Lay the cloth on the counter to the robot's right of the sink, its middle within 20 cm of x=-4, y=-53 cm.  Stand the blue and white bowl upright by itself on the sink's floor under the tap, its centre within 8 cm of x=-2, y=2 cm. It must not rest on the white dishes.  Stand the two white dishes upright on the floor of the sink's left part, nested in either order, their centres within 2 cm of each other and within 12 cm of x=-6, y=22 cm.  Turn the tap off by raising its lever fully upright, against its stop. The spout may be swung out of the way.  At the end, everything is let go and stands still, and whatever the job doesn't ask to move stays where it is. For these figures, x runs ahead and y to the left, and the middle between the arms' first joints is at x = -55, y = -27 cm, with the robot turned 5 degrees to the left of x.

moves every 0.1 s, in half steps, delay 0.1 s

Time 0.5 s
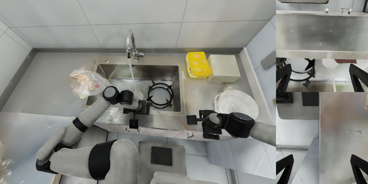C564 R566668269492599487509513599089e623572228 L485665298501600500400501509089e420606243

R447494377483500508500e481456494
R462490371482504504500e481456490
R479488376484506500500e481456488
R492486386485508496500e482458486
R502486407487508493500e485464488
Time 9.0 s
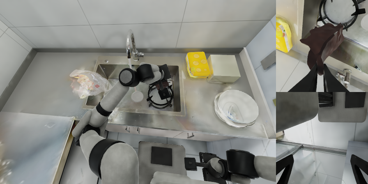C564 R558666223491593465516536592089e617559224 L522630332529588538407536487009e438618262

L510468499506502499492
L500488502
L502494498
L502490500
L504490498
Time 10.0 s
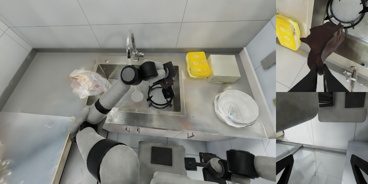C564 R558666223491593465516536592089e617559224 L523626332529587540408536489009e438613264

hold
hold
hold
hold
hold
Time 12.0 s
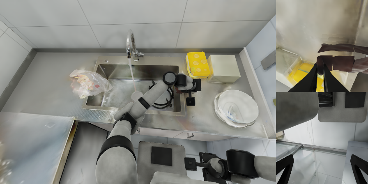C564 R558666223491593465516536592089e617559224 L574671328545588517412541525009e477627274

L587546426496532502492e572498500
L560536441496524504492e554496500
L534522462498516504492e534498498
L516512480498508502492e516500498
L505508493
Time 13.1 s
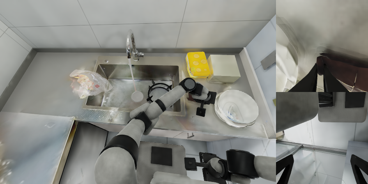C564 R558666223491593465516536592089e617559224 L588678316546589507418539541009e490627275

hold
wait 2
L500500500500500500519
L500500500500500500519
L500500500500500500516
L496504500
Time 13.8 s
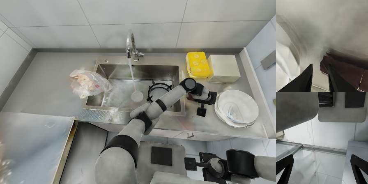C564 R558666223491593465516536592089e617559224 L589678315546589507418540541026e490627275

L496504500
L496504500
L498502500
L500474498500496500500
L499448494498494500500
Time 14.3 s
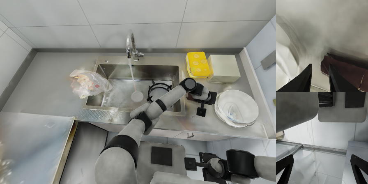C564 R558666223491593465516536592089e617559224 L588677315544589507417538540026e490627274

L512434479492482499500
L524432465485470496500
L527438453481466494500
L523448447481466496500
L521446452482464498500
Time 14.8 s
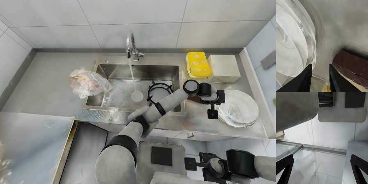C564 R558666223491593465516536592089e617559224 L590664308542590508410541513026e488631271

L525440451481466496500
L524444459483470494500e502496500
L522448463487476493500e499482512
L512464485496488496500
L506480499
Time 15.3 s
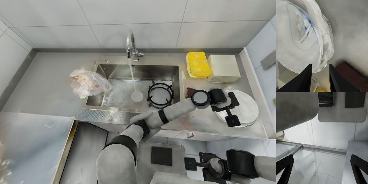C564 R558666223491593465516536592089e617559224 L594654299541591507410542487026e488634269

L504488500
L506488499
L504488500
L504488500
L504490500
L504492500
L502494500
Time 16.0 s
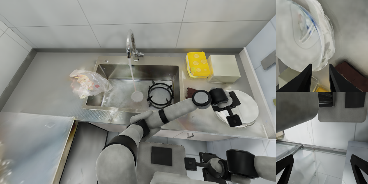C564 R558666223491593465516536592089e617559224 L594654299541591507410542487026e488633269

L502496500
L502496500
L502496500
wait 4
L512524501
L523546504
L528564503
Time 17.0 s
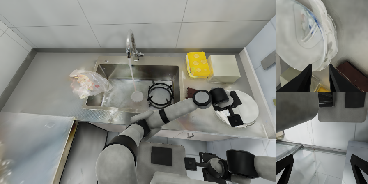C564 R558666223491593465516536592089e617559224 L596656300543590507411543486026e489633269

L530566501e517488506
L528552499498502500495e515486508
L518536502500500500495
L512526501500500500491
L512520499500500500494
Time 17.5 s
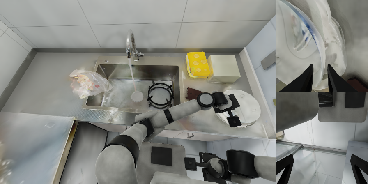C564 R558666223491593465516536592089e617559224 L602667300543590506411543486019e493631270

L508514499500500500481
L506506497502502500484
L506502495502502500495
L500506498
L498508500
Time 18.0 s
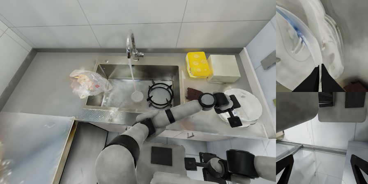C564 R558666223491593465516536592089e617559224 L603667300542590506411543486003e494631270

L500508500
L498484500
L498462500
L478428502
L467398510
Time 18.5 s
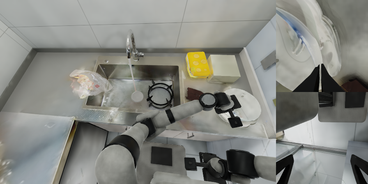C564 R558666223491593465516536592089e617559224 L600664299539592505409539486003e491630271

L444388518501498494498e439462533
L422404518501498494498e417456533
L404420522
L398426529
L405422518502498500498e411448513
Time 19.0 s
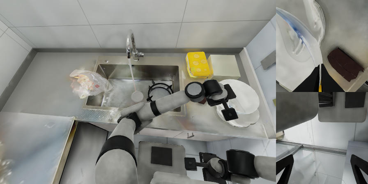C564 R558666223491593465516536592089e617559224 L580642305540591506410541483003e475623275

L411416513e409432516
L408414520506498497498
L404416526506496497498
L409428514e419432493
L419430511e421418490
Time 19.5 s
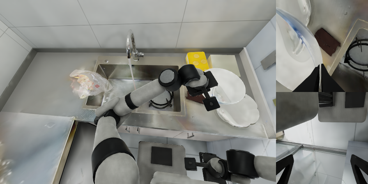C564 R558666223491593465516536592089e617559224 L557624308541591506411541482003e457612276

L453450511
L487474507
L507492489
L507492491
L506490495
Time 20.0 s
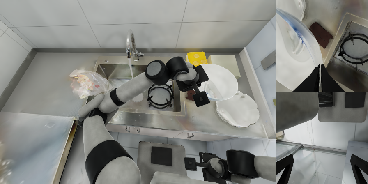C564 R558666223491593465516536592089e617559224 L550619310540591508410540482003e449604275

L506490495
L504490496
L502494500
hold
hold
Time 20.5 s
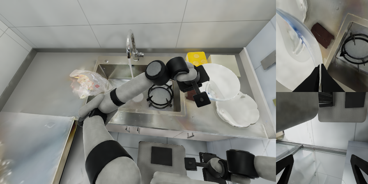C564 R558666223491593465516536592089e617559224 L551618309541591508411542483003e448604275

hold
L496508515498494498498e496504496
L479538550493482495498e487512489
L450588598489466491498e473524477
L404646637485448494498e460534462
L356694644484438498498e453540451
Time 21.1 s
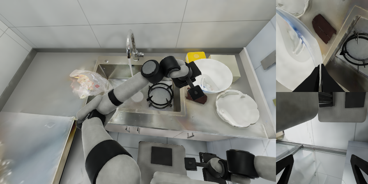C564 R558666223491593465516536592089e617559224 L543631326546588512419547464003e445607271

L314720626488436501498e450540445
L374644566492462503498e470524463
L354652542493464507498e470520463
L323668535501460508498e469520457
L255706520500450518500e462520448
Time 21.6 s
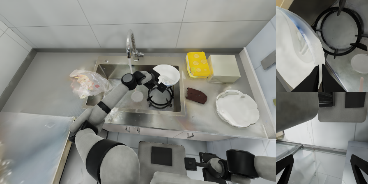C564 R558666223491593465516536592089e617559224 L507672349540588528442547434004e436614261

L320648487490468519500e472510463
L364608468494480515500e481508472
L402568484505488508496e488506479
L396562485503486510496e488504481
L423542480495490513496e491498487
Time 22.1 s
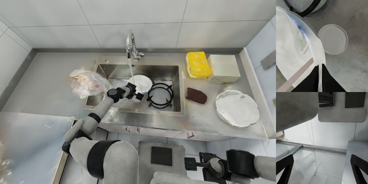C564 R558666223491593465516536592089e617559224 L466702345521593531453538420005e431616254

L483516488
L515494504
L509494505
L500496504
L500496502
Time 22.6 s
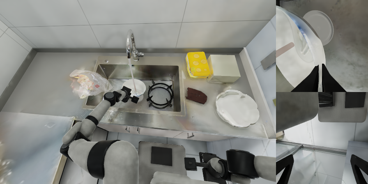C564 R558666223491593465516536592089e617559224 L463705343518594530453535419005e430617252

hold
hold
hold
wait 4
L503522514
L507544527500498500496
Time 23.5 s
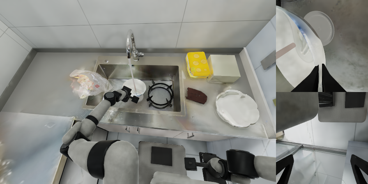C564 R558666223491593465516536592089e617559224 L464705344518594530452535420005e433618254

L510560535498496500496
L516562535
L522552534
L527548525
L521542510
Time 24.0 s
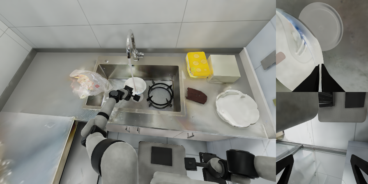C564 R558666223491593465516536592089e617559224 L465719353516594531453535419003e444626261

L514536501
L505528491
L501522488
L501516488496498500525
L501516488496498500525
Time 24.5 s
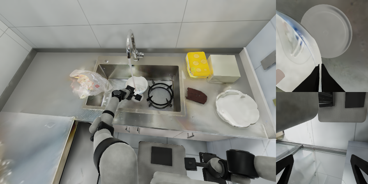C564 R558666223491593465516536592089e617559224 L467722354517593531454536419008e450628264

L501516486496498500519
L499514486
L495512488
L497510490
L499508492
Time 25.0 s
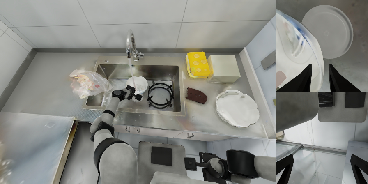C564 R558666223491593465516536592089e617559224 L467722354517593531454536419026e448627263

L494480483
L490450477
L491412473500504500500
L491394469502506502500
L508386465502510502500
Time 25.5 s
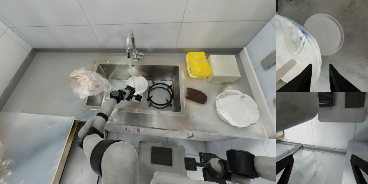C564 R558666223491593465516536592089e617559224 L469707348519593530453536419026e437621257

L516390462502512502500
L518392462502512500500
L519384470504510500500
L519380472504510502500
L523382467502512502500
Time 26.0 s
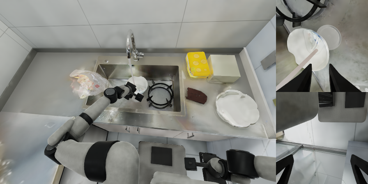C564 R558666223491593465516536592089e617559224 L476681338523593529445537425026e424603250

L515408474502510502500
L508432483502506502500
L503466490
L503488494
hold
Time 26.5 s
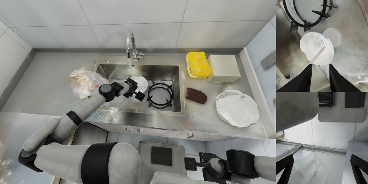C564 R558666223491593465516536592089e617559224 L479667334524593529441537428026e421591247

L502496500
L502496500
L502496500
L502496500
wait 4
L508502501e502504502
L524508501500504498500e505516508
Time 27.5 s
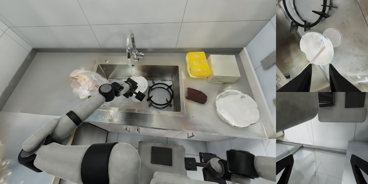C564 R558666223491593465516536592089e617559224 L479667334524593528442537428026e421592248

L552514500499510494500e512532517
L582520499497514490500e521548528
L606526497495518490500e532558537
L630524496497522488500e543566546
L656516490497528488500e556570550
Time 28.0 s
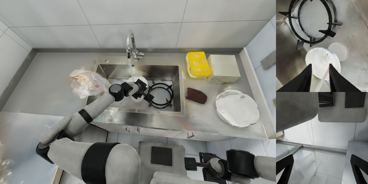C564 R558666223491593465516536592089e617559224 L500672332533592522436539434026e428601255

L671510482497532488500e570568555
L688498472501534488500e583564558
L693488463503536490500e592556557
L694478453505540493500e602548555
L689468446508540495500e608538551
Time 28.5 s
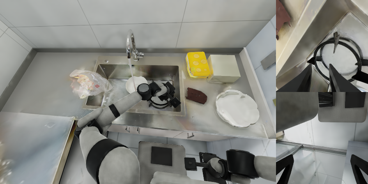C564 R558666223491593465516536592089e617559224 L544673323544590509422543455026e447615267

L681458439510538495500e609526545
L666452434512538495500e606516537
L644452436512534497500e600508530
L622454441512530499500e589502523
L599460449512524501500e574498516
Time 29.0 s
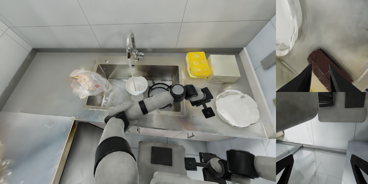C564 R558666223491593465516536592089e617559224 L582663306547588502413547484026e469620276

L572468462510518499500e555496510
L542482479508510499500e533498505
L515494494e512498503
L500504502
L499504506
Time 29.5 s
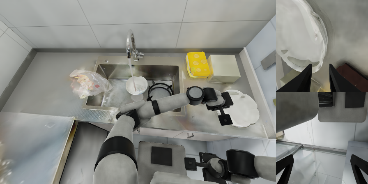C564 R558666223491593465516536592089e617559224 L592658300548588502412548495026e479620277

L501504506
L501504506
L498502504
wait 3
L510522503500500500507
L521548504500500500507
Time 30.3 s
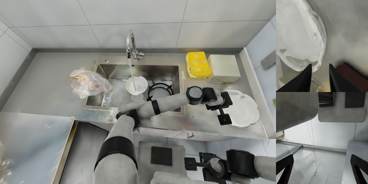C564 R558666223491593465516536592089e617559224 L592659302547588504412547494029e480620277

L530564501498500500507
L535566492
L535556492
L531546493
L527534493
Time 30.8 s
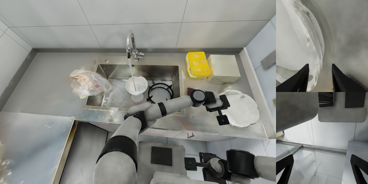C564 R558666223491593465516536592089e617559224 L598674303546589504412546494035e487623276

L521528492
L515516490498502496465
L507506491498502498465
L504502496500500498479
L498506496500500502493
